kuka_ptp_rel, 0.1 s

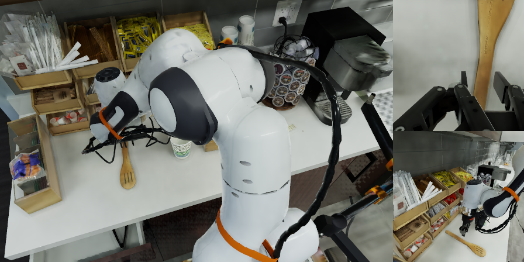R joints 1 22 21 -124 -14 148 34, 529 226 67, 3 3 -100, 4 100 3, 39. Camera -100 158 904, 58 -19 -79, -30 -95 1

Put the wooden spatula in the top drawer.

PTP_REL {A1 -0.09, A2 -0.09, A3 0.07, A4 -0.12, A5 0.11, A6 0.06, A7 -0.15}
GRIP(38.8)
